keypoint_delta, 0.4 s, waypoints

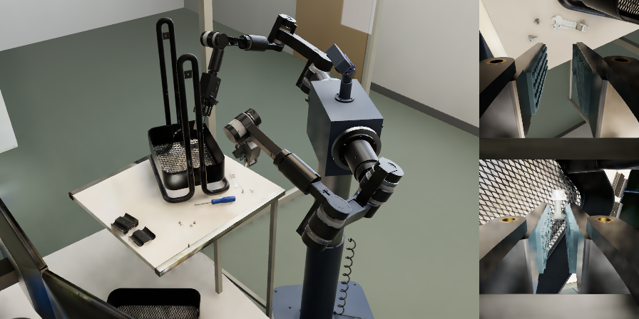R -162 1012 1710, -26 82 -51, -37 -57 -73, 11. L 19 1042 1518, -6 83 55, -53 -50 69, 20. Camera 1251, 0 56 83, 100 0 0

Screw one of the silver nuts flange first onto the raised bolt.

R421601438482506532498525542 L500500500498498503503502497
